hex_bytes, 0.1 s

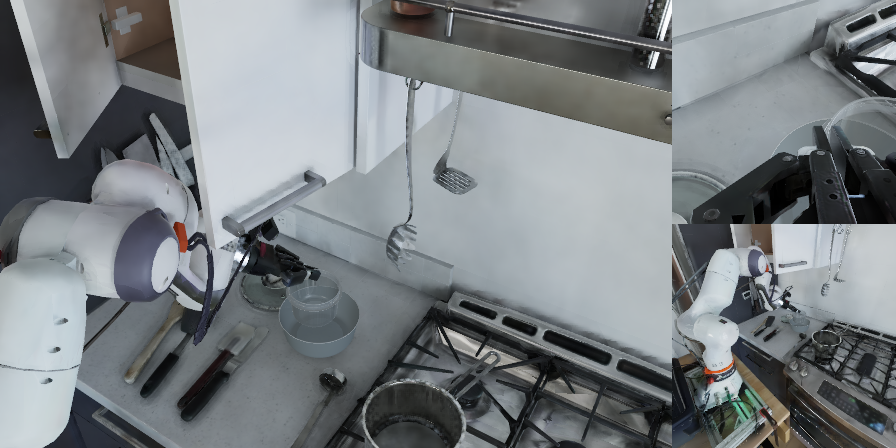R -50 904 1036, 83 50 22, 31 -10 -95, 9. Camera 1048, 0 60 80, 100 0 0

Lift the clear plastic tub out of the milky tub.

7F47FF808800800800FFE
